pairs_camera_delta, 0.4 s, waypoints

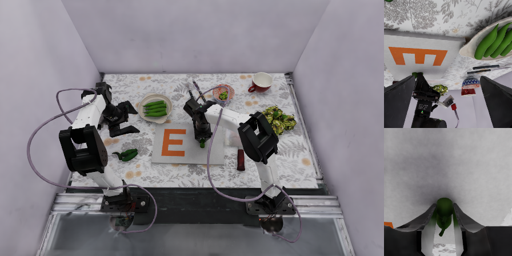R 50 53 1028, 1 32 95, 100 -8 2, 21. L -259 -26 965, 28 39 88, -22 -86 46, 93. Camera 934, -2 -53 -85

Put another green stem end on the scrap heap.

R: position x=-1 y=-20 z=-32 grip=-6 | L: position x=+0 y=+0 z=+0 rotation rx=+0.1 ry=+0.1 rz=+0.0 grip=+1
